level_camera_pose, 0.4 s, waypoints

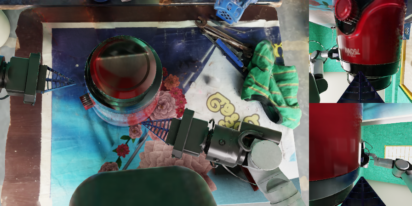R 41 799 117, -93 23 29, -30 2 -95, 0. L -141 793 216, 96 28 -4, 4 0 100, 0. Camera 977, 8 98 21, 100 -8 0
R510700279407523529470502405000 L465698304596528496504500600000

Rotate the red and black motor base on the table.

R508699279407522529470501405000 L465699304596527496504500600000
